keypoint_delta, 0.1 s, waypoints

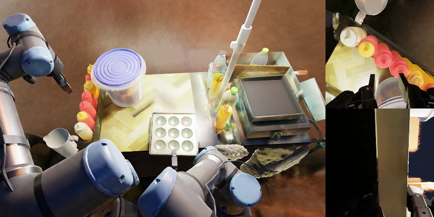R 36 965 303, 3 1 100, 0 -100 1, 36. L -420 644 486, 0 100 0, -61 0 79, 36. Camera 984, -2 86 51, 100 2 0

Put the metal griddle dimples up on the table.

R501499501501464501500536500 L500500500499500500499500500
